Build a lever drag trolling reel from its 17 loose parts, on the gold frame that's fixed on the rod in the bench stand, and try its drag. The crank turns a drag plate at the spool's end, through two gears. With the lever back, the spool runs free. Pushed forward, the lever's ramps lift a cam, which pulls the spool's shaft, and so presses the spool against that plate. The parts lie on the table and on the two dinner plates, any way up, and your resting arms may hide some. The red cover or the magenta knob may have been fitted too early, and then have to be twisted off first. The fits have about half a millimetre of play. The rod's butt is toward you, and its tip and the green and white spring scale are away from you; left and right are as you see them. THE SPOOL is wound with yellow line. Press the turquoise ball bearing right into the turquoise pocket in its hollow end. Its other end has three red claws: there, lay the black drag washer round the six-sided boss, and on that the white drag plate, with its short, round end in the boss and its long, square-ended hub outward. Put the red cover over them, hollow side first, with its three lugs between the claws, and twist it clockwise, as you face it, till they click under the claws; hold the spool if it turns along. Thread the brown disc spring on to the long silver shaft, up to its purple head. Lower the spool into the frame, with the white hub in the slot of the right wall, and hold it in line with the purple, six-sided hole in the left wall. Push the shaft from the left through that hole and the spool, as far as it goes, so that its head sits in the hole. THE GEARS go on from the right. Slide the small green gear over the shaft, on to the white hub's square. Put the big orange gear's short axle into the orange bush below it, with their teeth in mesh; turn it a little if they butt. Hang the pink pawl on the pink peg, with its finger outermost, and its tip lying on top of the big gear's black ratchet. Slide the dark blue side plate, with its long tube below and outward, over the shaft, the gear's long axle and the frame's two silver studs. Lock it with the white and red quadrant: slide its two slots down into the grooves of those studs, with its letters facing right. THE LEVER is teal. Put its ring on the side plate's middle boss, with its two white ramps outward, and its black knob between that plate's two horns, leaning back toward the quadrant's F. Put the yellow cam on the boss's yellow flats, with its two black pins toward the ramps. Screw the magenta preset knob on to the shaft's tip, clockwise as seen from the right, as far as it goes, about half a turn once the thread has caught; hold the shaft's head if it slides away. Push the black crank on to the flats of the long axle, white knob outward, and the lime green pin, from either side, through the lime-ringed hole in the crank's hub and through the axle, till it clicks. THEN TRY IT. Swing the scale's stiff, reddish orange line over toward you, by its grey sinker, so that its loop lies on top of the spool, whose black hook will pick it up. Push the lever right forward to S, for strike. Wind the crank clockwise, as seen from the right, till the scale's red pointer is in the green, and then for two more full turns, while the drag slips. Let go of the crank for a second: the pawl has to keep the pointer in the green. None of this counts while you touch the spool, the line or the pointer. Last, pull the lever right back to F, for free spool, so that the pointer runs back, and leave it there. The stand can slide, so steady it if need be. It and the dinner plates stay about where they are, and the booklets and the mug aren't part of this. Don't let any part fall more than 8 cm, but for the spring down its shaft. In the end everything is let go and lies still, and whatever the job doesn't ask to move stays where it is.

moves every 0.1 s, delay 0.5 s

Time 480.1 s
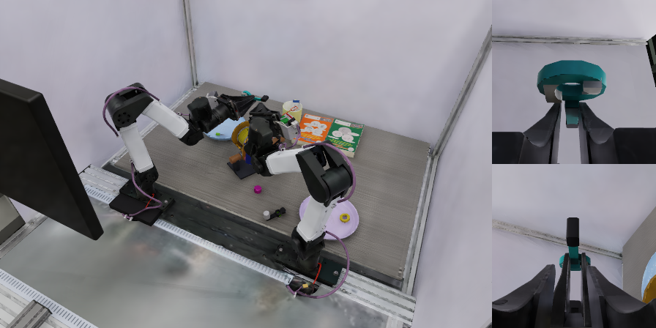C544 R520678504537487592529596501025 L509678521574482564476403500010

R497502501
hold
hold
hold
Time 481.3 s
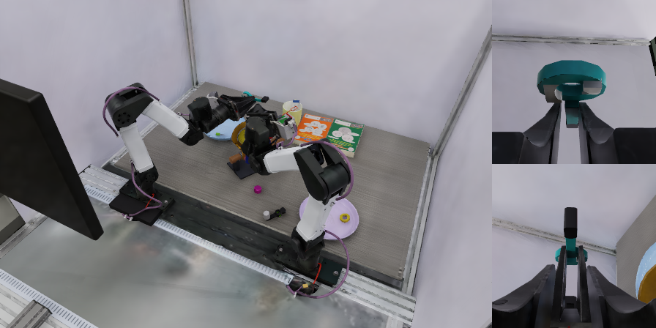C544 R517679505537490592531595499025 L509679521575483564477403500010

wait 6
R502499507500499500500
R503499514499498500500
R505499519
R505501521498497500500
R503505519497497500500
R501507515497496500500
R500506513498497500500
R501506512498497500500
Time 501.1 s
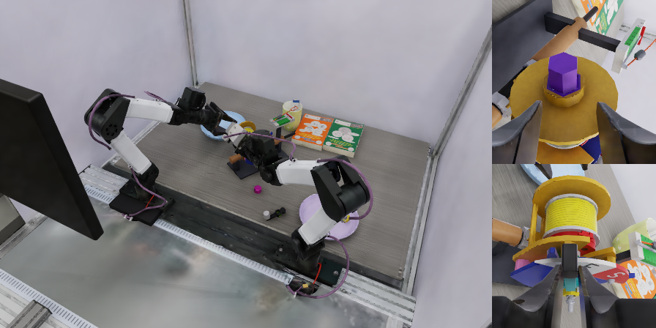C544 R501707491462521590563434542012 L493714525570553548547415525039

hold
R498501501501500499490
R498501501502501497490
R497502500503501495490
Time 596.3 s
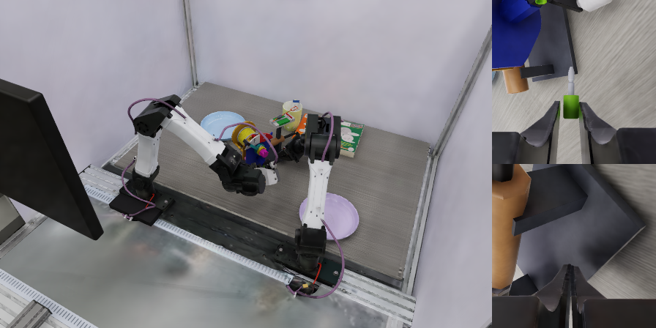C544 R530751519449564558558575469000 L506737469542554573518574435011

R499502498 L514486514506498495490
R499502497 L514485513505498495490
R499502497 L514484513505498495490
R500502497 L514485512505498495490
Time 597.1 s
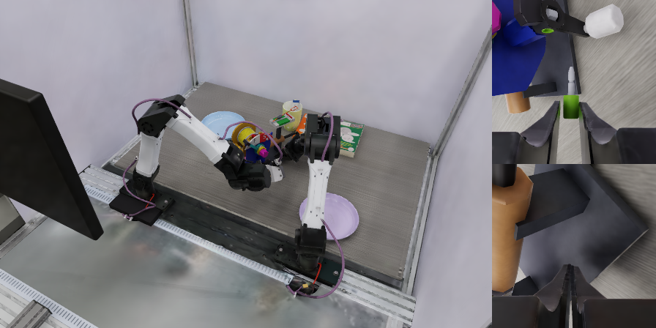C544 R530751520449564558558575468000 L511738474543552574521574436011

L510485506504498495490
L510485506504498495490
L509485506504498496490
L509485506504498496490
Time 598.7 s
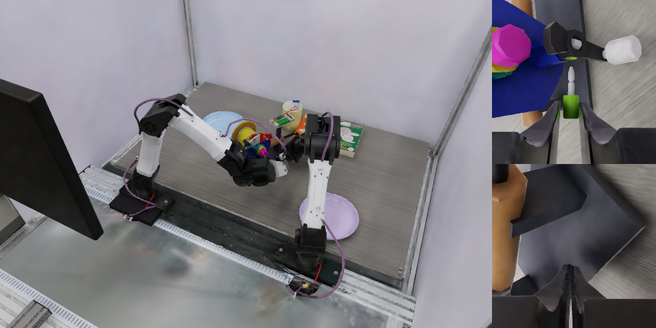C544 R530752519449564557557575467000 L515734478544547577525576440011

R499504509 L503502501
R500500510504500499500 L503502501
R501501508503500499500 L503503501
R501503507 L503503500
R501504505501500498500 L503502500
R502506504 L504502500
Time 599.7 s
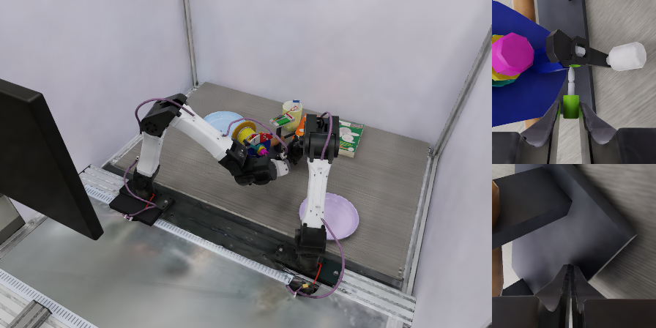C544 R529755519448565555557575465000 L516734479544546577525576440011

R503513499498501497500 L505501500
R503515498497500497500 L505501500498500498490
R503516497497501497500 L505502500498500498490
R504518496496501496500 L505501500498500497490
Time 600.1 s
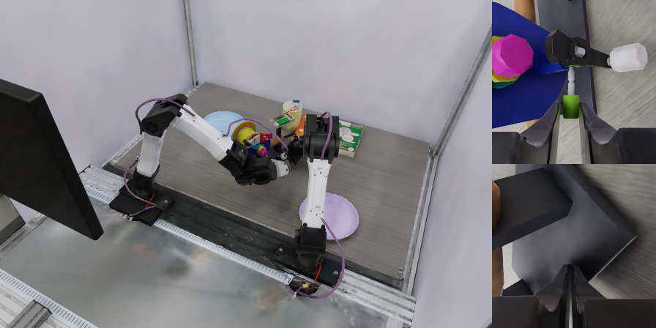C544 R529755519448565555557575465000 L516734480544546577524577441011

R504520495496501496500 L505501500498500498490
R504521495495501496500 L505501500498500498490
R504521495495501496500 L505501499498500498490
R504521495495501496500 L505501499498500498490
R504521495495501496500 L505501499498500498490
R504521494495501496500 L505501499498500497490
R504521494495501496500 L505501499498500497490
R504521494495501496500 L505501499498500497490
R504521494495501496500 L505501499498500497491
R504521494495501496500 L505501499498500497491
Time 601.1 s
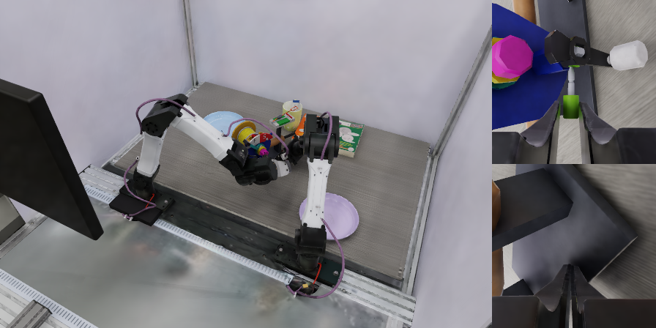C544 R529755519448565555557575465000 L516734480544546577523577441011

R504521494495501496500 L503501498500500497491
R504521494495501496500 L502501496501500498491
R504521494495501496500 L502501496
R504521494495501496500 L501501496
R504521494495501496500 L501500496
R504521494495501496500 L501500496
R504521495495501496500 L501500496
R504521494495501496500 L502500497
R504521494495501496500 L502500497
R504521494495501496500 L503500497
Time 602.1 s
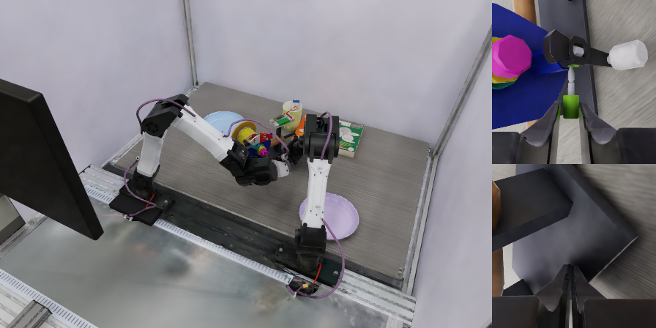C544 R529755519448565555557575465000 L516734480543546578523578441011

R504521494495501496500 L503500497
R504521494495501496500 L503500497
R505521494495501496500 L504500498
R505521494495501496500 L504500498
R504521494495501496500 L504500498
R505521494495501496500 L505500498
R504521494495501496500 L505500498
R504521494495501496500 L505500498
R504521494495501496500 L505500498
R504521494495501496500 L505499498500500497491
R504521494495501496500 L505498498500500496491
R504521494495501496500 L505497498500500496491
R504521494495501496500 L505497498500500496491
R505521494495501496500 L505497498500500496491
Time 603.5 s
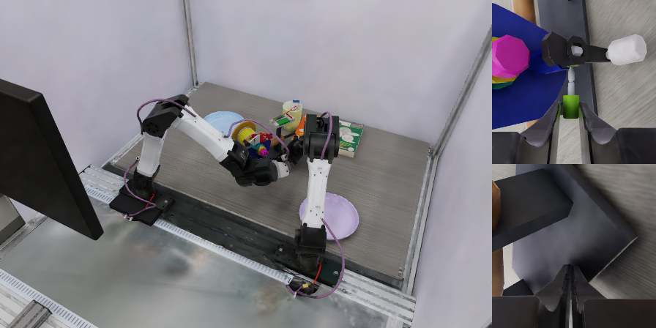C544 R529755519448565555557575465000 L516735480543546578522578442011

R505521494495501496500 L505497498500500496491
R504521494495501496500 L505497498500500496490
R504521494495501496500 L505496498500500496491
R504521494495501496500 L505496498500500496491
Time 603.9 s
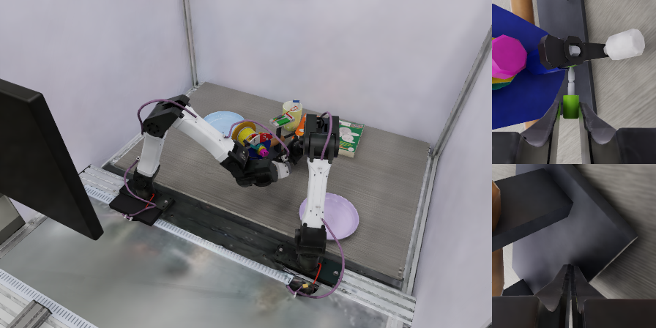C544 R529755519448565555557575465000 L516735480543546578522578442011

R504521494495501496500 L505496498500500496491
R504521494495501496500 L505496499500500496490
R504521494495501496500 L501497497500500497491
R504521494495501496500 L498497496500500498491
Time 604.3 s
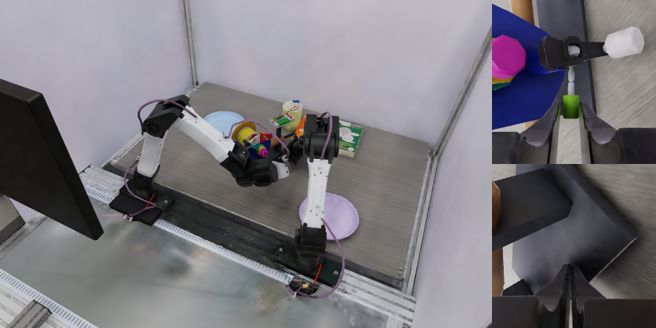C544 R529755519448565555557575465000 L516735480543546578522578442011

R504521494495501496500 L497498496502500495490
R504521495495501496500 L497499495505499493490
R504521494495501496500 L496500494507499490490
R504521494495501496500 L496500494508499488491
R504521494495501496500 L495500495508499488491
R504521494495501496500 L495500495508500488490
R504521494495501496500 L494501496509500489490
R504521494495501496500 L492501496509500490490
R505521494495501496500 L493500497507500494490
R505521494495501496500 L494499497505500497490
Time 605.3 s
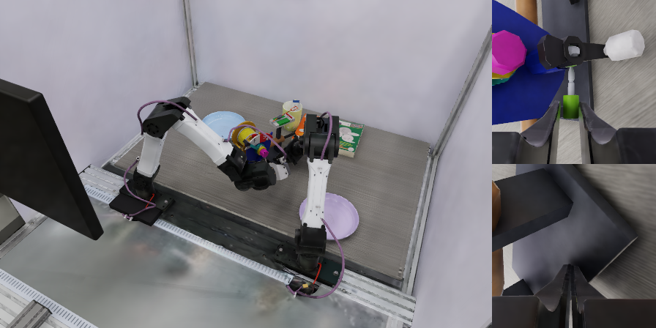C544 R529755519448565555557575465000 L517736480546538581530579446011

R504521494495501496500 L493500498504500501490
R504521494495501496500 L490504499504501504490
R505521494495501496500 L490504500504501505490
R504521494495501496500 L490504500504501505490
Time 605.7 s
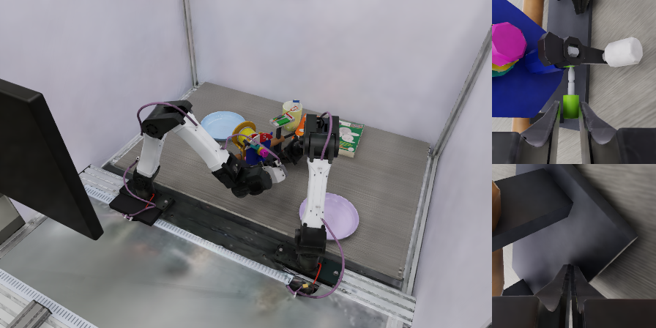C544 R529755519448565555557575465000 L518736479549527583540577451011

R505521494495501496500 L490504499503501505490
R504521494495501496500 L490504498503501504490
R504521494495501496500 L490504498503501504490
R505521494495501496500 L490504498503501504490
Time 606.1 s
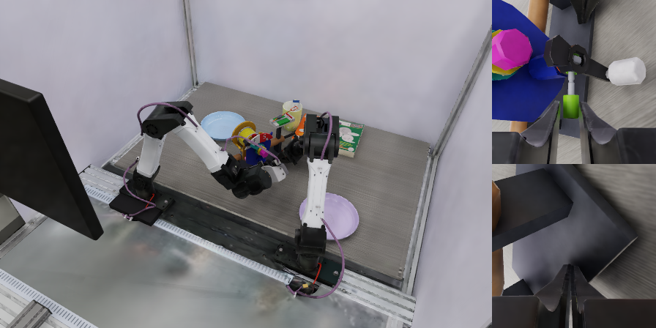C544 R529755519448565555557575465000 L519735479550525583542576451011

R504521494495501496500 L490504498503501504490
R504521494495501496500 L490504499502500504490
R504521494495501496500 L491503500502500504490
R504521494495501496500 L493501500502500503490
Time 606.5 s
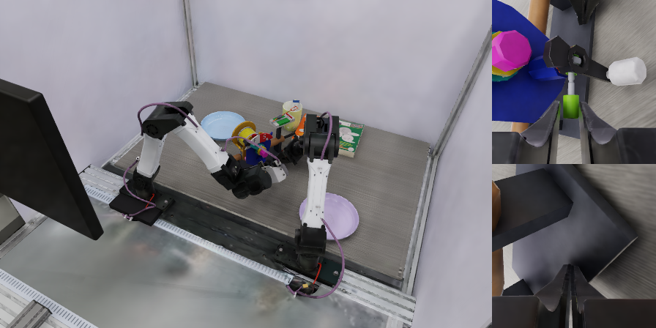C544 R529755519448565555557575465000 L519735479550525583542577452011

R504521494495501496500 L494501500501500503490
R505521494495501496500 L496501501
R505521494495501496500 L498499500
R504521494495501496500
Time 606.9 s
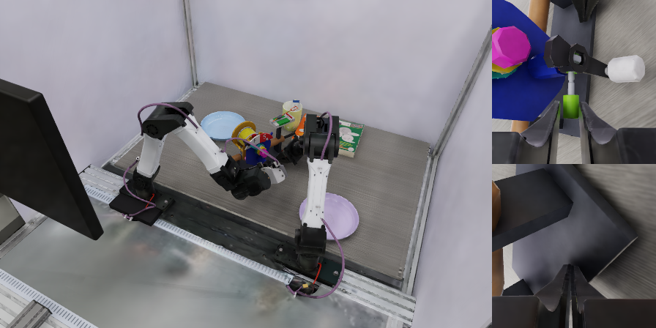C544 R529755519448565555557575465000 L518736479550524583541578453011

R505521494495501496500 L500498500
R504521494495501496500 L501498500
R504521494495501496500 L502497500
R504521494495501496500 L502497499
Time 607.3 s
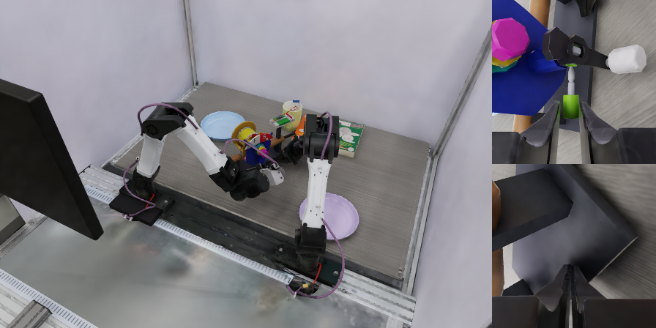C544 R529755519448565555557575465000 L517737479549524583539580454011

R504521494495501496500 L502497500
R505521494495501496500 L502497500
R505521494495501496500 L502498500
R504521494495501496500 L502499499
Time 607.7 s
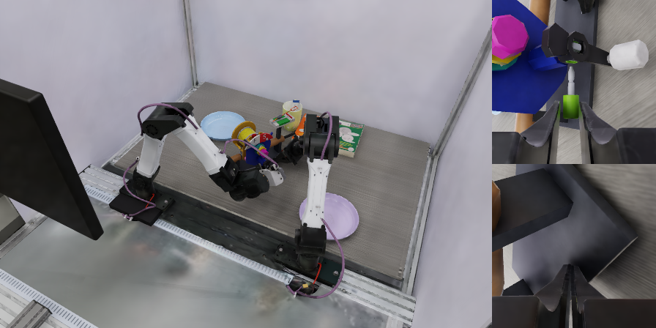C544 R529755519448565555557575465000 L516737479549524584538581454011

R504521494495501496500
R505521494495501496500
R504521494495501496500
R504521494495501496500 L502499498498501502490
R505521494495501496500 L502498497497502505490
R505521494495501496500 L502497496497502505490
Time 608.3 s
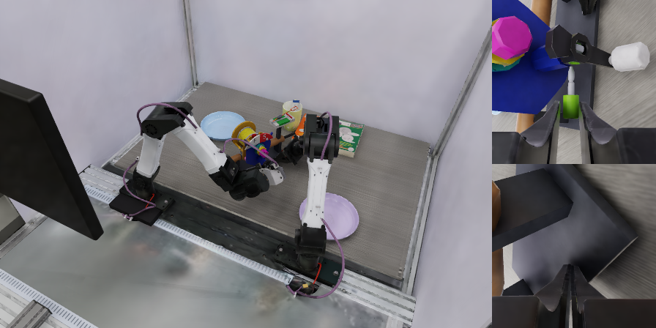C544 R529755519448565555557575465000 L516736479549524584539580454011

R505521494495501496500 L504496495497502503490
R504521494495501496500 L504497496
R504521494495501496500 L504498497
R504521494495501496500 L504499498
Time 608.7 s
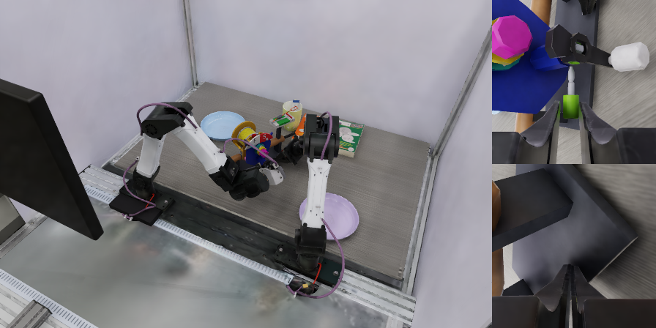C544 R529755519448565555557575465000 L516736479549525584538580454011

R505521494495501496500 L504498497
R504521494495501496500 L504498497
R505521494495501496500 L504498497
R505521494495501496500 L504498498
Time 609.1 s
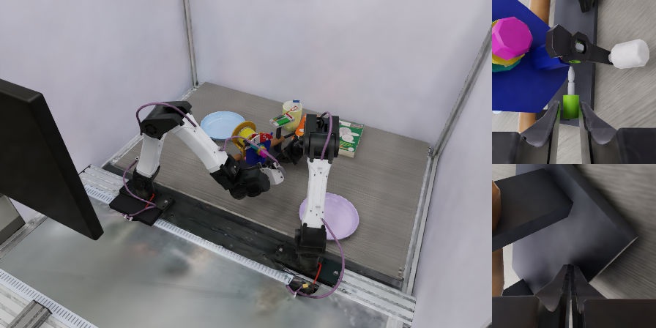C544 R529755519448565555557575465000 L516736479549527583536581453011

R504521494495501496500 L503499499
R504521494495501496500
R504521494495501496500
R505521494495501496500
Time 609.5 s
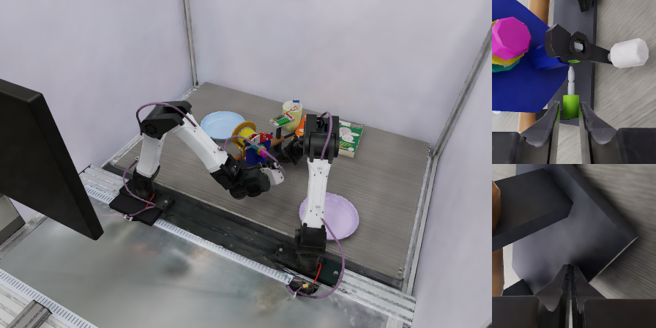C544 R529755519448565555557575465000 L516736479549528583535580452011

R504521494495501496500
R504521494495501496500
R504521494495501496500 L501499501
R505521494495501496500
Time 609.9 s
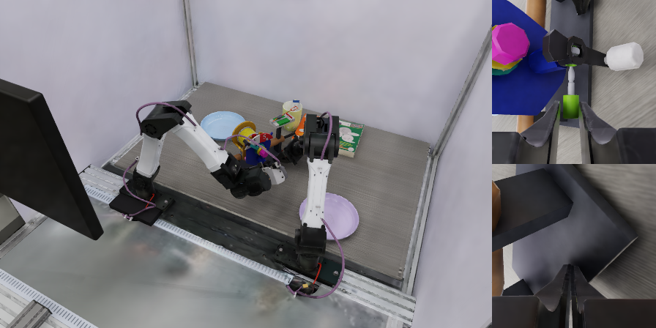C544 R529755519448565555557575465000 L517736478550529582535580451011

R505521494495501496500 L502499501
R504521494495501496500
R504521494495501496500 L502500501
R505521494495501496500
R505521494495501496500 L502501501
R504521494495501496500 L502501501
R504521494495501496500 L502501501
R505521494495501496500 L502501501
R505521494495501496500 L503501501
R505521494495501496500 L502501501
R504521494495501496500 L502501501
R504521494495501496500 L501501501
R504521494495501496500 L501502502
R504521494495501496500 L500502502
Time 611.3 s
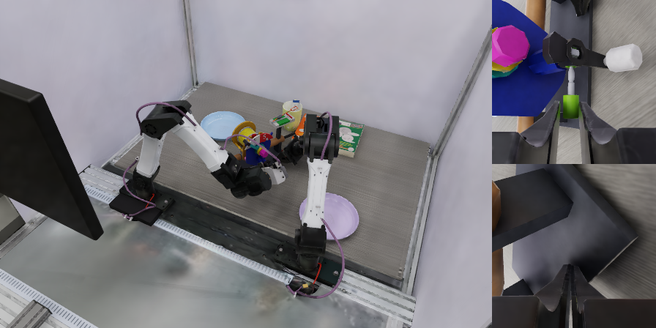C544 R529755519448565555557575465000 L517735478550529582535580451011

R505521494495501496500 L500502501
R505521494495501496500 L500502501
R504521494495501496500 L500502501
R504521494495501496500 L500502501
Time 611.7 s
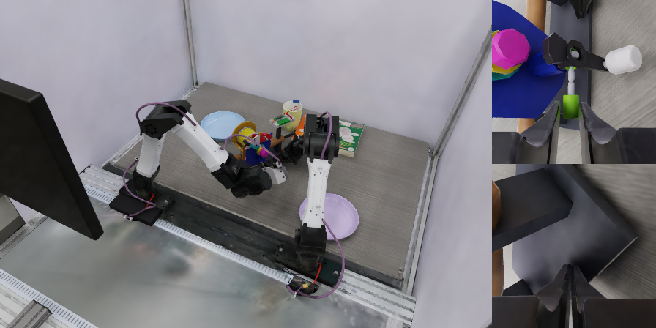C544 R529755519448565555557575465000 L518735478550528582535580451011

R504521494495501496500 L500502501
R505521494495501496500 L500502501
R505521494495501496500 L500502501
R504521494495501496500 L500502501
R504521494495501496500 L500502501
R505521494495501496500
R504521494495501496500
R504521494495501496500
R504521494495501496500
R505521494495501496500
R505521494495501496500
R504521494495501496500
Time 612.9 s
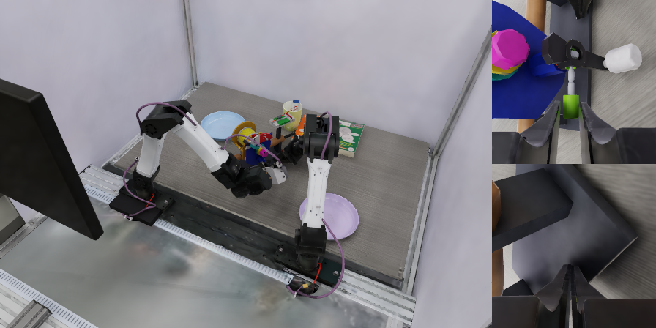C544 R529755519448565555557575465000 L518735478550528582535580451011

R504521494495501496500
R505521494495501496500 L500500500
R505521494495501496500 L499499501
R504521494495501496500
R504521494495501496500 L499499502
R504521494495501496500 L499499503
R505521494495501495500 L499499503
R505521494495501496500 L499499504
R505521494495501496500 L499499504
R504521494495501496500 L499499505
R504521494495501496500 L499499506
R504521494495501496500 L499499506
R504521494495501496500 L499499507
R504521494495501496500 L499499507
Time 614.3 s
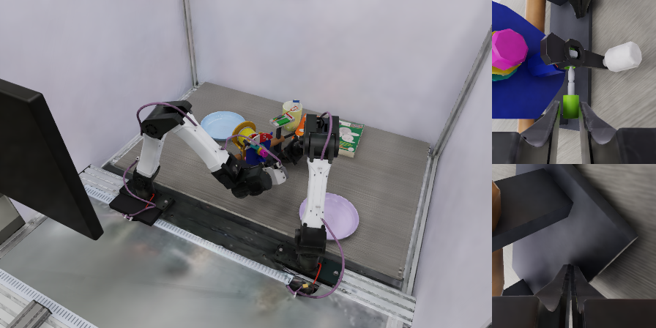C544 R529755519448565555557575465000 L518735478550529582534580451011

R504521494495501496500 L499499507499499497491
R505521494495501496500 L498500505
R504521494495501496500 L496500499
R504521494495501496500 L494500498
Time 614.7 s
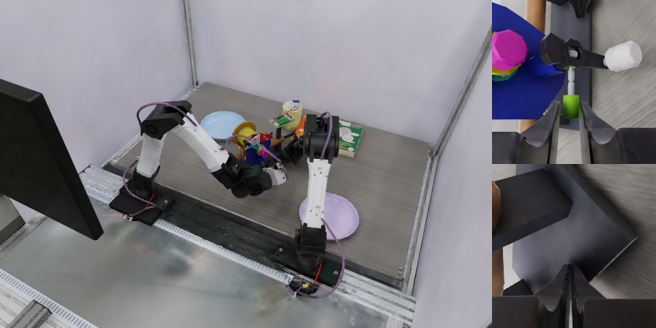C544 R529755519448565555557575465000 L518735478550529581532581451011

R504521494495501496500 L494499498
R504521494495501496500 L495498498
R504521494495501496500 L495498500
R504521494495501496500 L495498501
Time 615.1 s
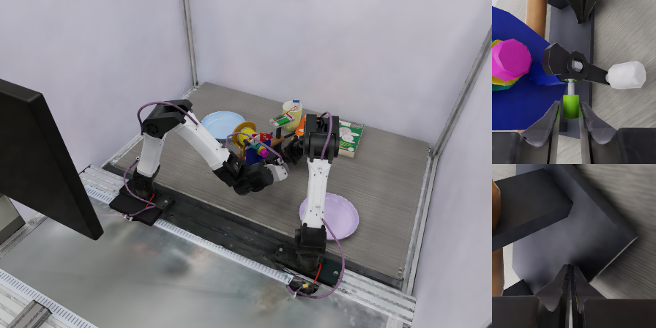C544 R529755519448565555557575465000 L519735481550529582537579450011

R504521494495501496500 L496498501
R504521494495501496500 L496498501
R505521494495501496500 L497499501
R504521494495501496500 L498499501
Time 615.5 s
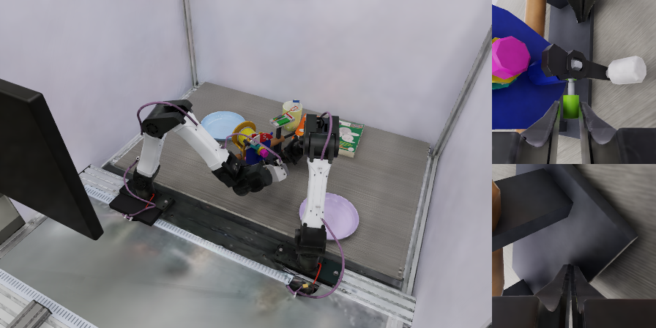C544 R529755519448565555557575465000 L519736481550529582536579450011

R504521494495501496500 L499499502
R505521494495501496500
R504521494495501496500
R504521494495501496500
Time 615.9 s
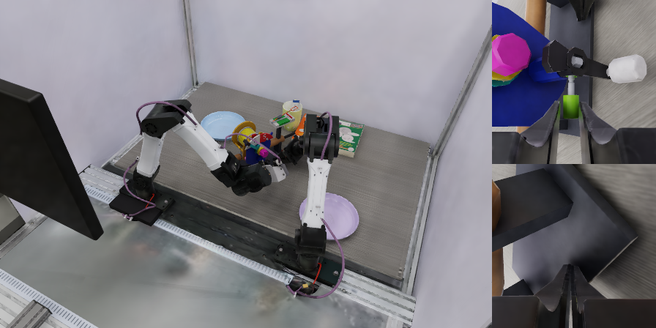C544 R529755519448565555557575465000 L518735480551529581535579450011

R505523492494501495500 L500500500
R505526490493501495500 L501500501500500500490
R506528487491502495500
R506530485490502494500 L502500501
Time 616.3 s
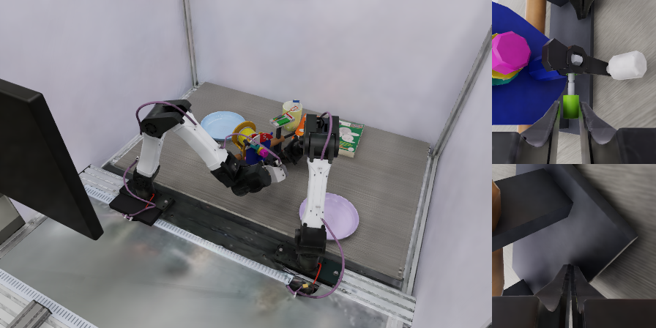C544 R529755519448565555557575465000 L518735480551529581534580450011

R507532483489502494500 L503500502
R507535481488502494500 L503500502
R508537479487503494500 L504500502
R508539476486503493500 L505500503
R508539476486503493500 L505500503
R508539476486503493500 L506499503499500498490
R508539476486503493500 L507499503
R508539476486503493500 L509499504498500497490
R508539476486503493500 L510498504498500497490
R508539476486503493500 L511498505498499496490
R508539476486503493500 L512498505497499496490
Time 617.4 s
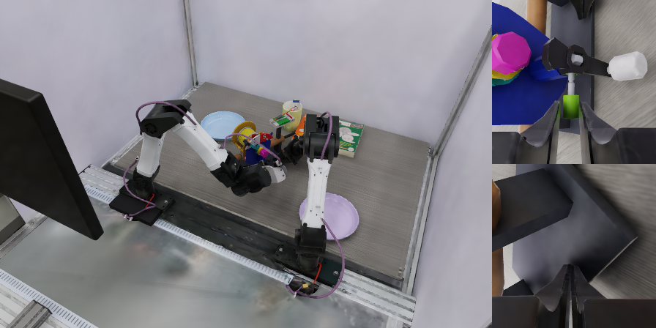C544 R529755519448565555557575465000 L518735480551529581534580451011

R508539476486503493500 L512498505497499495490
R508539476486503493500 L512498505497499495490
R508539476486503493500 L512498505497499495490
R508539476486503493500 L511498504498499496490
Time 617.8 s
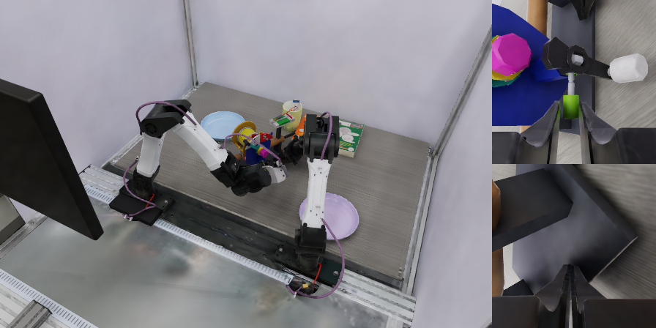C544 R529755519448565555557575465000 L518735480551529581533581451011

R508539476486503493500 L511498504498499496490
R508539476486503493500 L510498504498499496490
R508539476486503493500 L508498503499500497490
R508539476486503493500 L506498502
R508539476486503493500 L504498500
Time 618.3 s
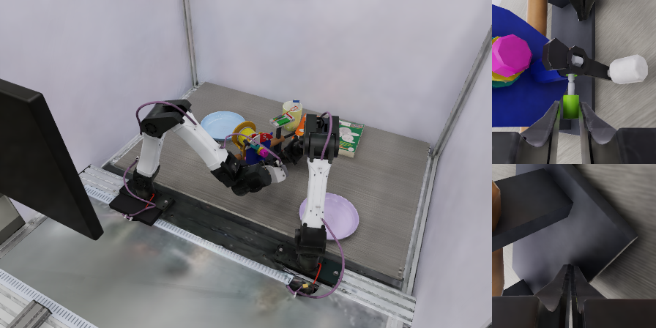C544 R529755519448565555557575465000 L518735480551529581534580450011

R508539476486503493500 L502498499
R508539476486503493500 L502498499
R508539476486503493500 L501499499
R508539476486503493500 L501499499
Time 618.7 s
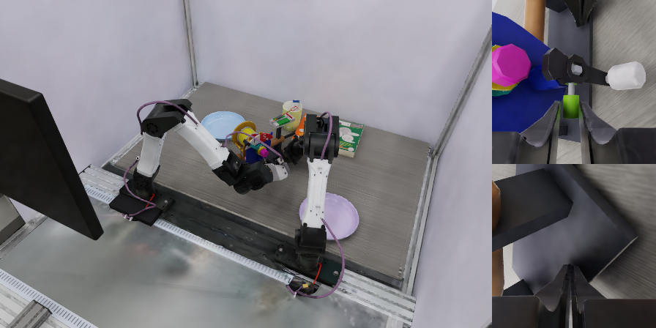C544 R529755519448565555557575465000 L520735481551530581535578449011

R508539476486503493500 L501498498
R508539476486503493500 L500499498
R508539476486503493500
R508539476486503493500
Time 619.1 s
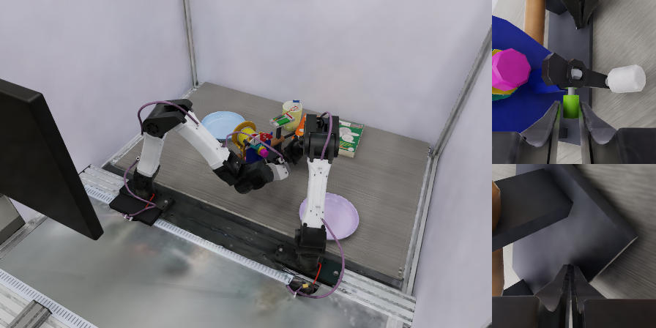C544 R529755519448565555557575465000 L521735482551529581535578449011

R508539476486503493500
R508539476486503493500
R508539476486503493500
R508539476486503493500
R508539476486503493500
R508539476486503493500
R508539476486503493500 L501500500
R508539476486503493500 L501500502
R508539476486503493500 L502500502
R508539476486503493500 L503500502499500499491
R508539476486503493500 L504500503
R508539476486503493500 L505499503
R508539476486503493500 L506499504
R508539476486503493500 L506499504499500498491
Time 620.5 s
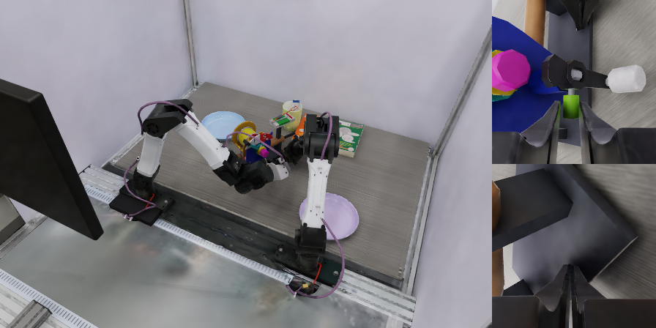C544 R529755519448565555557575465000 L521735482552529581536578449011

R508539476486503493500 L507498504
R508539476486503493500 L507498504498500497491
R508539476486503493500 L507498504
R508539476486503493500 L506498503
R508539476486503493500 L506498503
R508539476486503493500 L506498503
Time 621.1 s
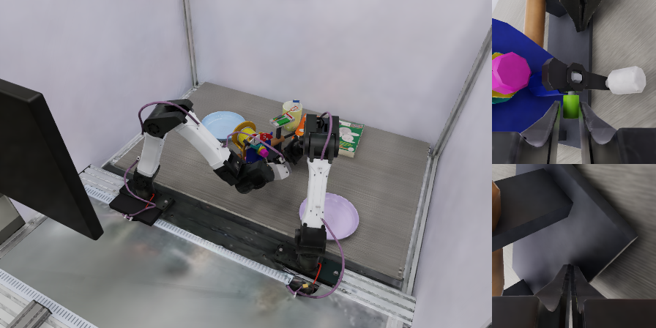C544 R529755519448565555557575465000 L522735482551529581537578449011

R508539476486503493500 L505498503
R508539476486503493500 L505498503
R508539476486503493500 L505498502
R508539476486503493500 L505498502
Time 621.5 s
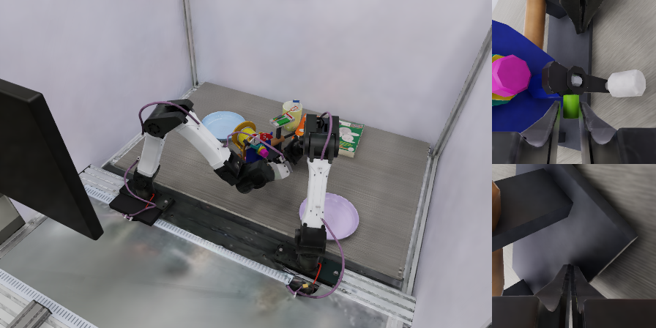C544 R529755519448565555557575465000 L522735482551528581537577449011

R506529482489502495500 L502499501499500499491
R504521487492501497500 L500501500500500500491
R504520488493501497500
R503514492495501498500 L499501500500500500515
R501509495497501499500 L499501500500500500515
R501504498499500499500 L499501500500500500513
R500502499500500500500 L496505499500501503500
R501499498 L494509498500502505500
R502497498 L493510498500502506500
R502496498 L494510498500502506500
R503494496 L494510498500502506500
R504492494 L494510498500502505500
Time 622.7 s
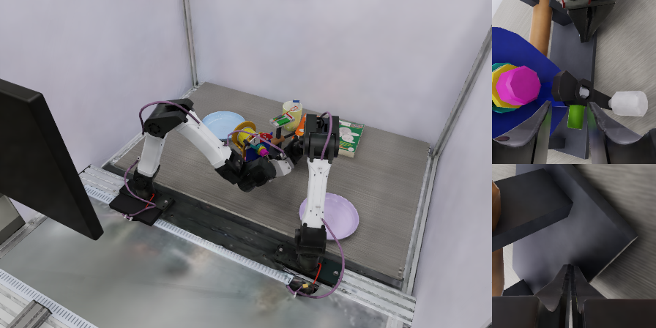C544 R529755519448565555557575465000 L524732483551526582543575450025

R505490493 L494509498499502505500
R505490492 L494509499499502505500
R505490493 L496507499499501504500
R505490495 L500502499
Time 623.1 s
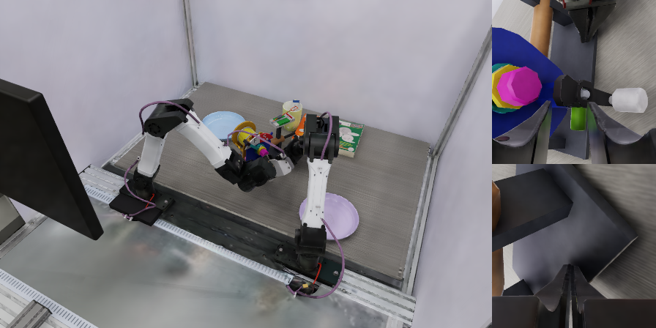C544 R529755519448565555557575465000 L524732483551526582542576450025

R504489497 L502499499
R504489497 L502498499
R504489497 L503498499499500497500
R504490498 L503498499500500497500
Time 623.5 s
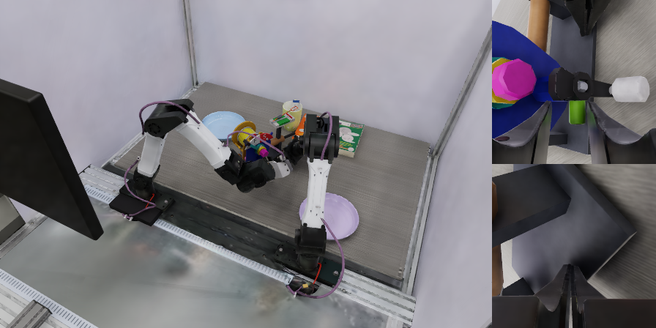C544 R529755518448566554556574464000 L522735483551529581537578450025

R503494499 L503498500500499497500
R503499499 L502497500
R502503499 L502498500
R501503499 L502498500
